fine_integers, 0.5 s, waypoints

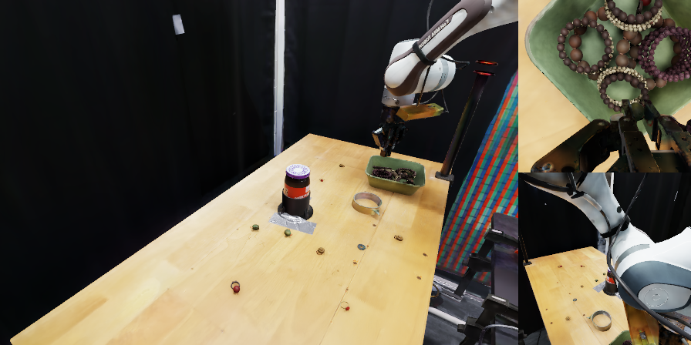R 538 -257 88, -3 1 -100, 52 85 -1, 17. Camera 357 658 484, 55 -67 -50, -78 -63 -1
53789,-25715,8771,-8397,-29994,1,1660

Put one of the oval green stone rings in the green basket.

53861,-26505,5950,-9369,-29979,-37,3
